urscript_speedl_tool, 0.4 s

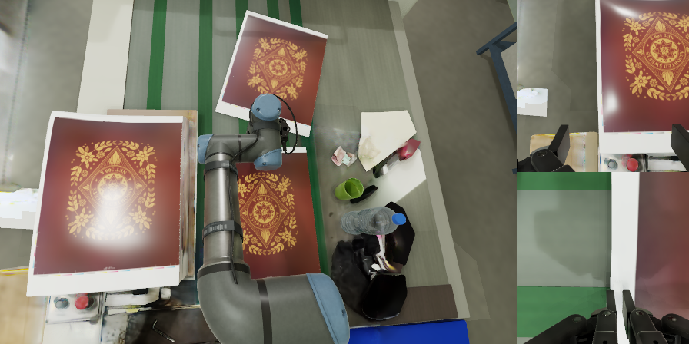R 107 901 338, 0 100 0, 6 0 -100, 8. L -463 482 -99, -4 86 51, 100 2 4, 88. Camera 923, 14 96 26, 99 -14 0

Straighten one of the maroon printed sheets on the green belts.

speedl(in_tool([0.009, 0.017, 0.003, 0.00, 0.00, 0.02]), a=5) # right
rq_move(255) # right
speedl(in_tool([0.000, 0.000, 0.000, 0.00, 0.00, 0.00]), a=5) # left
rq_move(0) # left
